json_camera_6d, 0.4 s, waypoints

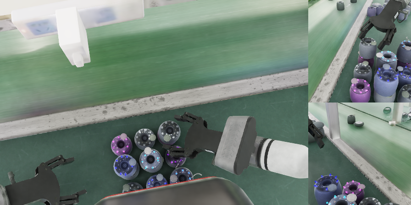R 48 69 697, -75 -12 65, 37 -89 26, 66. L -170 158 642, 70 -12 70, 41 88 -26, 66. Camera 783, 0 -29 -96
{"right": {"position": [0.048, 0.069, 0.697], "rotation": [-0.552, -0.436, -0.711, 0.368, -0.893, 0.261], "gripper": 0.066}, "left": {"position": [-0.170, 0.158, 0.642], "rotation": [0.586, -0.470, -0.660, 0.408, 0.875, -0.261], "gripper": 0.066}}

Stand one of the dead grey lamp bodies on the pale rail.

{"right": {"position": [0.038, 0.071, 0.715], "rotation": [-0.546, -0.442, -0.712, 0.376, -0.889, 0.263], "gripper": 0.058}, "left": {"position": [-0.144, 0.154, 0.643], "rotation": [0.537, -0.526, -0.660, 0.506, 0.826, -0.247], "gripper": 0.066}}
